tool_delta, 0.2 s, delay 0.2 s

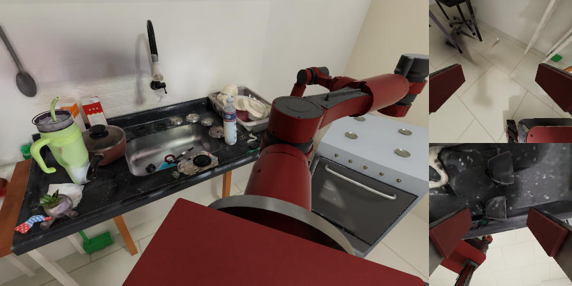R 327 544 820, -5 98 17, 95 0 32, 70. L -557 736 -292, -70 65 28, 36 -2 93, 92. Base. Head -69 37. Camera 606, 1 60 80, 100 -1 0

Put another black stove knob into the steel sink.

R500495519501500492499 L500500500 B500500500
